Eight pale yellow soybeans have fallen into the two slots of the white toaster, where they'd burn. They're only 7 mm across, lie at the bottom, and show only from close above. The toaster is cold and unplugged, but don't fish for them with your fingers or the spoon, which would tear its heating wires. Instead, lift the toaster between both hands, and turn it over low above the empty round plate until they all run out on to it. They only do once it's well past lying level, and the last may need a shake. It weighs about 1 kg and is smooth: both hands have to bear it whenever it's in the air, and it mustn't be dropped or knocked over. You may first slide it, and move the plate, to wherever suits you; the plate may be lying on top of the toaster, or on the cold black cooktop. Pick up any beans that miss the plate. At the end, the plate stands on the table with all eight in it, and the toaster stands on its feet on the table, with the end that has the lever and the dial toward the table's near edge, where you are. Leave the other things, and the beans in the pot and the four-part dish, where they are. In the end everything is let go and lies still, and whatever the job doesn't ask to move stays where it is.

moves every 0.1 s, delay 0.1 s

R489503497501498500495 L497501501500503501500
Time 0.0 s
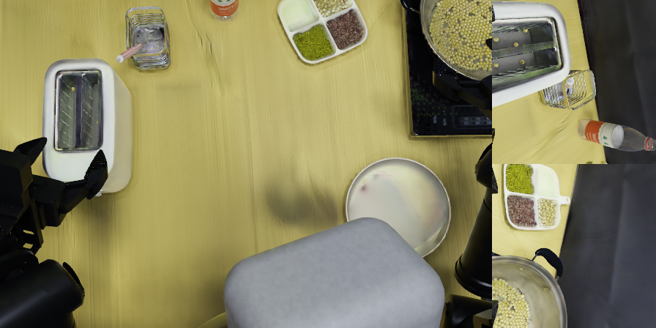C579 R591722350471558576594500535093e588717234 L429727310518560578598499478093e445713193

R478507494502495500495 L495502501500506502500
R468511491502493501487 L490503501499508504500
R466512490502493501489e501501478 L489504500499508504500
R464512489502492500492e506500477 L489504501499509504500
R478509491500495499500 L492504500499505502500e482492496
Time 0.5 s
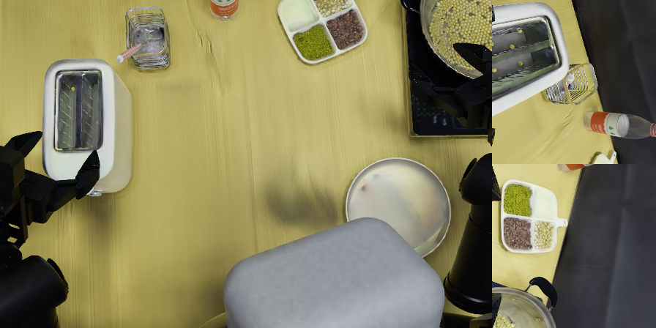C579 R579726348464555575590499544081e585718228 L427727311525561575594503466093e439711192

R476509492501495500490 L491504500499505503500e481491496
R470508492502494500491e505499483 L491504500499508504500
R463513488501492501492e509498480 L489504500498509504500
R478509491501495500500 L492503500499505503500
R478509491501495500490 L492503500499505503500
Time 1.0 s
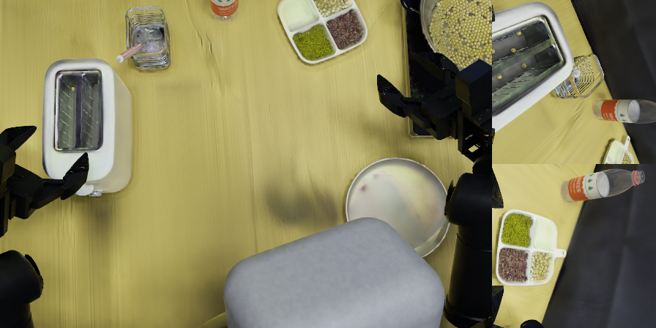C579 R565730345457553573585497553070e587718220 L424729312531563571589508455093e430707192

R471510491502494500491e510497488 L492504500499508503500
R463513489502492500493e514496487 L489504501499509504500
R478511491500494500500 L492503500499505503500
R477511491500495500490 L493503500499506502500
R471510491502494500490e512496494 L492503501499508503500
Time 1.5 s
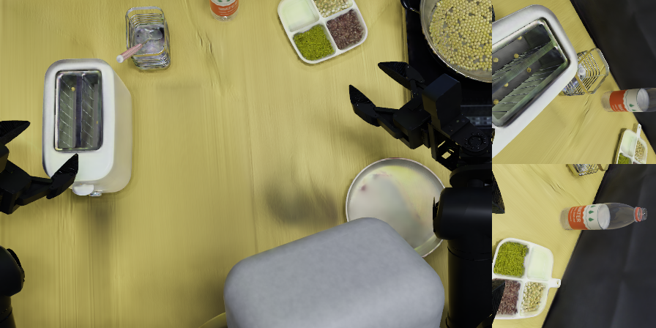C579 R552734341450550570579495560061e590716215 L421730313536565567582512444093e423704193

R463513488502492500492e516496495 L488504502499508504500
R478511491501495499500 L492502502500506503500
R476510492501495500490 L492502501500506503500
R471511491501493500490e510497502 L492502501499508503500
R464514488501492500492e513497504 L490502502499509503500
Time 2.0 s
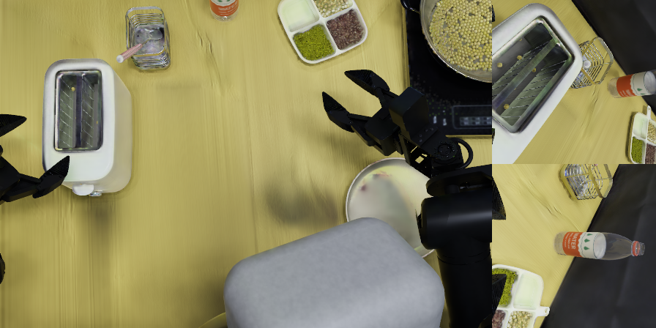C579 R538738338443548567573492568048e593715213 L417731313541568561573515434093e418701194

R478509493501495500500 L493501502500505502500
R476508492501495500490 L493503501499505503500
R471509492502494500491 L493503501499508503500
R463512489502492500493e506499508 L491503502499509504500
R478509493501495500500e509498508 L494503502499506502500
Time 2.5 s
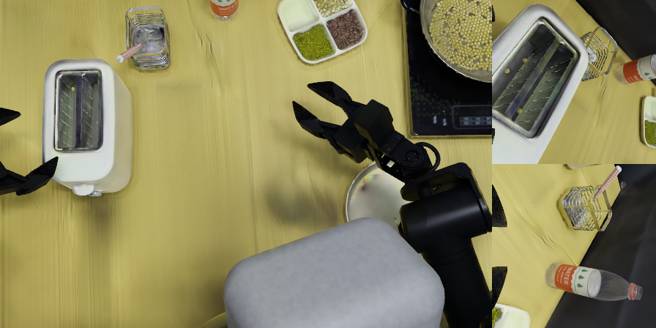C579 R524743334436546562566490575036e596715215 L413732314544571555563519425093e412697198

R478508493501494500490 L494503502499506502500
R471509492502493500490 L493503502500508503500
R464512489503492500492 L491503502500509504500
R477508493502495500500 L494503501499506502500
R477509493501495500490 L494504502499506502500
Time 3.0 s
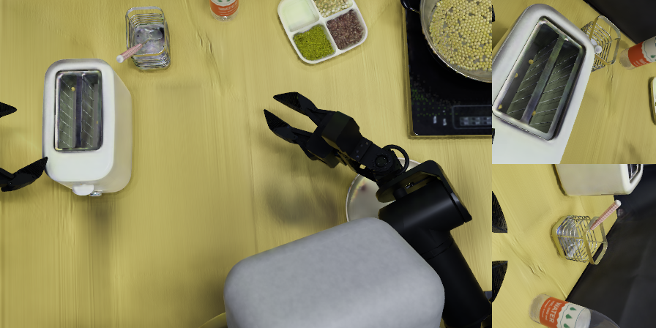C579 R511747331430544556557487581025e597715219 L410734315547573549552521417093e407694202

R471509493502494500490e500501514 L494505502499508503500
R463511489502493500493e499501516 L491505502499509504500
R477508492501495500500 L494503502499506503500
R477508493501495500493 L495505502499506502500
R471509493502494500493 L495507502499508503500
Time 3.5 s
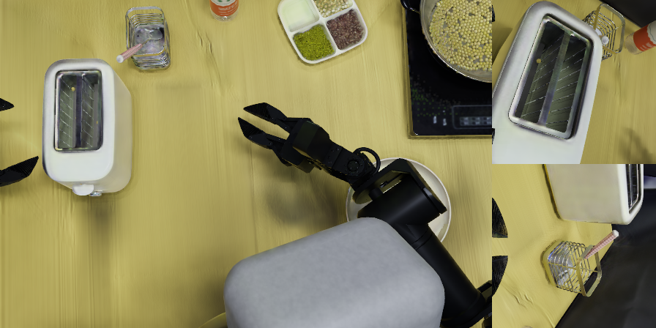C579 R498751328425542551550485586015e596716224 L407736316549576542540523411093e403690207

R463510490502492500495 L492509503499509504500
R476507494501495500500 L495506502500506503500
R476507496501496500500e496500516 L495509502499505502500
R470509495502495500500e493500520 L495513503499508503500
R464511492503493500500 L493515504499509504500
